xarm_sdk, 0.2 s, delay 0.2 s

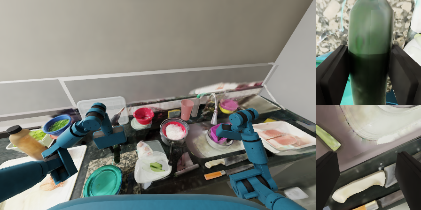R 506 -449 160, 25 -6 -97, -23 -97 0, 50. L 414 231 194, 2 -3 -100, 32 -95 3, 32. Base. Camera 57 3 763, 81 -1 -58, -1 -100 1
right.set_servo_cartesian([505.7, -449.3, 159.9, -179.9, -14.9, -13.5])
right.set_gripper_position(587)
left.set_servo_cartesian([413.6, 230.9, 193.7, 178.2, -0.3, 18.8])
left.set_gripper_position(377)
base.move(0.0, 0.0, 0.0)

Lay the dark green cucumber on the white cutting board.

right.set_servo_cartesian([505.7, -449.2, 159.9, -179.9, -14.9, -13.5])
right.set_gripper_position(596)
left.set_servo_cartesian([405.2, 245.3, 192.9, 179.9, -0.3, 18.2])
left.set_gripper_position(312)
base.move(0.0, 0.0, 0.1)
